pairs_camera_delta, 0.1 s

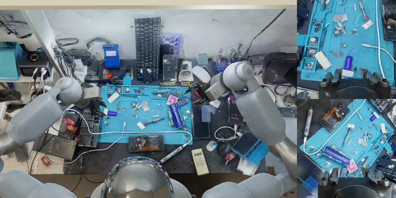R 177 -4 1166, -42 24 87, -60 -80 -7, 52. L -203 56 1271, 32 30 90, 7 94 -33, 44. Camera 1269, 1 -38 -93

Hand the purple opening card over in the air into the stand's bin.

R: position x=+0 y=-4 z=+0 rotation rx=-0.3 ry=+1.5 rz=-5.5 grip=-8 | L: position x=+4 y=-2 z=+9 rotation rx=-1.0 ry=-0.2 rz=+3.4 grip=-1
